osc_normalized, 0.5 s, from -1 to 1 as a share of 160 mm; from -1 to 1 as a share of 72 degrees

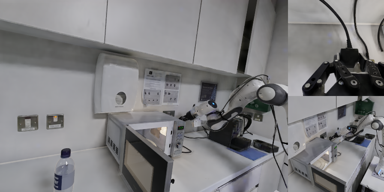R 738 70 175, 79 6 -61, -7 100 0, 48. Camera -119 960 484, 86 -51 -10, -50 -86 10

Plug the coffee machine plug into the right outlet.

[0.195, 0.010, -0.001, 0.000, -0.001, -0.002, 0.84]
